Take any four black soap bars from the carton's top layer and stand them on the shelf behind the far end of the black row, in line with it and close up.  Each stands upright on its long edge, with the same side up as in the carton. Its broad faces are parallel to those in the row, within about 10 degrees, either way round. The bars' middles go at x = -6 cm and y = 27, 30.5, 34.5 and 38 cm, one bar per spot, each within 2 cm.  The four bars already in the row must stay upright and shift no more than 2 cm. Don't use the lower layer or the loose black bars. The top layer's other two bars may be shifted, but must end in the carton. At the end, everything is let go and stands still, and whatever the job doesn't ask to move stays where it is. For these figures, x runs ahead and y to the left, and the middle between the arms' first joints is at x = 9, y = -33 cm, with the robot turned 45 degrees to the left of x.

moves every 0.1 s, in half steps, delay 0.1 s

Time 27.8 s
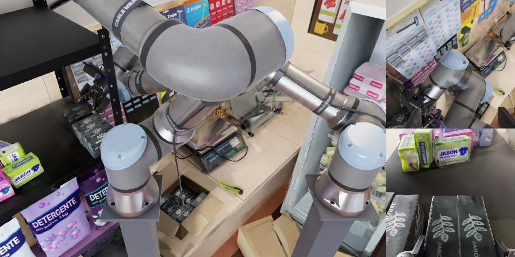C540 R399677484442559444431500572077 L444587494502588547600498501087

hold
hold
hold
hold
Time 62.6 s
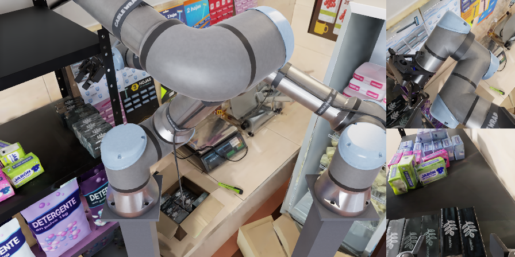C540 R401654503441559444437510577077 L444587494502588547600498501087

R590420549517478516500
R562444532510484511500
R536466518506492507500
R518480508503496503500
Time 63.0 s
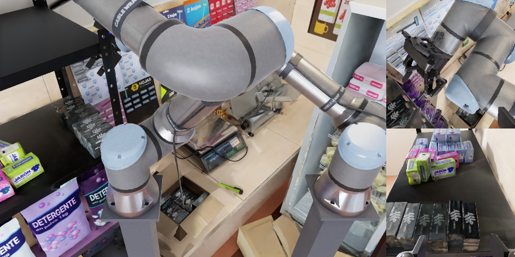C540 R410646508443559443430502572077 L444587494502588547600498501087

R508486501
R504490500
R501492498
R501496498
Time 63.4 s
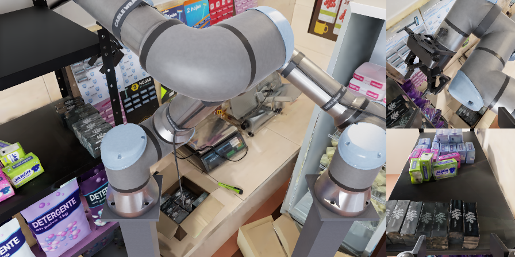C540 R412644509443559443430500571077 L444587494502588547600498501087

hold
hold
hold
hold
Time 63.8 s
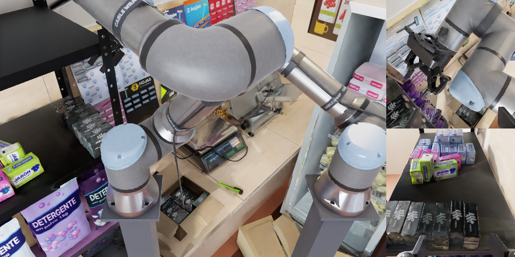C540 R412644509443559443430500571077 L444587494502588547600498501087

hold
hold
hold
hold
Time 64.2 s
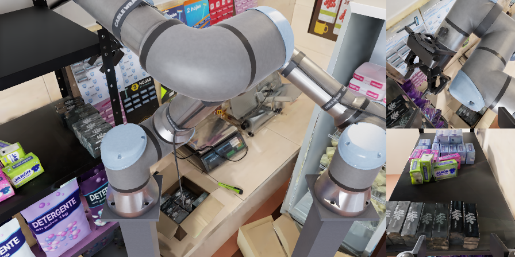C540 R412643509443559443430500571077 L444587494502588547600498501087

hold
hold
hold
hold
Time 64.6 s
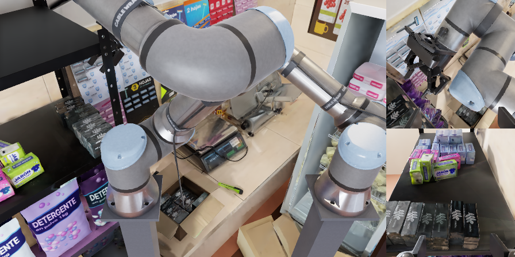C540 R412643509443559443430500571077 L444587494502588547600498501087

hold
hold
hold
hold
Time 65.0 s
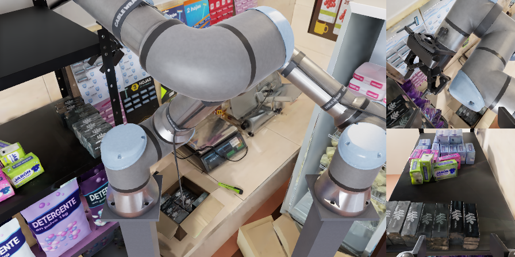C540 R412643509443559443430500571077 L444587494502588547600498501087

done
